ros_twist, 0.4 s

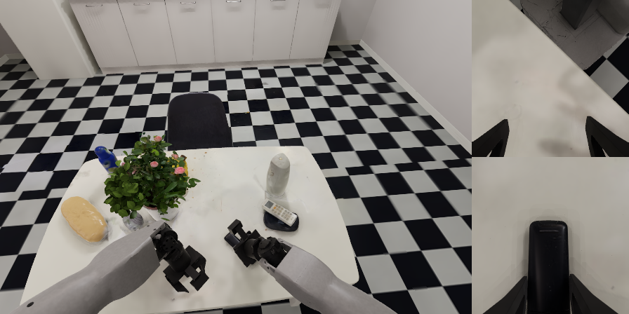R 473 49 23, 41 44 -80, 73 -68 0, 37. L 349 191 64, -28 -31 -91, -75 66 0, 66. Base. Camera 159 59 862, 66 0 -75, 0 -100 0

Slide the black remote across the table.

right_twist: {linear: {x: -0.010, y: -0.036, z: -0.016}, angular: {x: 0.00, y: -0.02, z: 0.07}}
right_gripper: {position: 0.000}
left_twist: {linear: {x: 0.000, y: 0.000, z: 0.000}, angular: {x: 0.00, y: 0.00, z: 0.00}}
left_gripper: {position: 0.066}
cmd_vel: {linear: {x: 0.000, y: 0.000}, angular: {z: 0.000}}
